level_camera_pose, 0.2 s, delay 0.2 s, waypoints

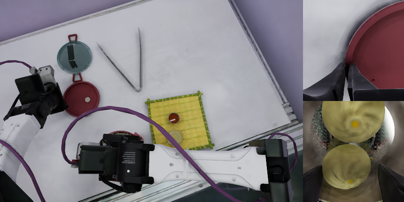R -72 614 -29, -29 96 1, 5 0 100, 64. L -347 733 167, -13 87 47, 96 0 27, 8. Camera 755, 0 97 23, 100 0 0
R482654243471596501505500600064 L413683292487587547596500527008

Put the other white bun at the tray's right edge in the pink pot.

R483644243471596501505500600064 L414676291486587547596500528000
